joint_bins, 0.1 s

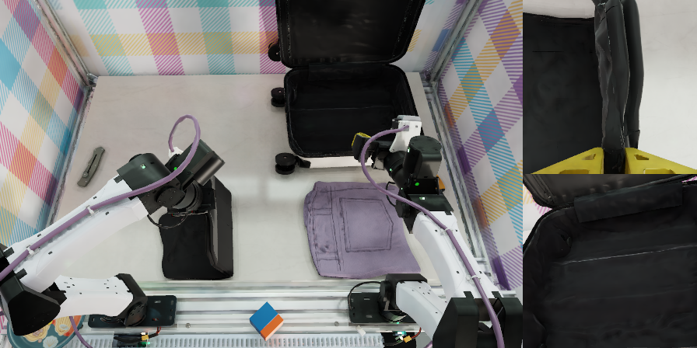R joints 0 57 33 3 -9 9, 351 -286 218, 92 13 -36, 7 -98 -19, 93. L joints -49 71 71 -71 -11 -52, 197 131 211, 34 -11 -93, 6 -99 14, 9. Camera -158 -3 953, 49 0 -87, -1 -100 -1

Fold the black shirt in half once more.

128 128 128 128 128 128 255 144 117 116 133 140 139 0
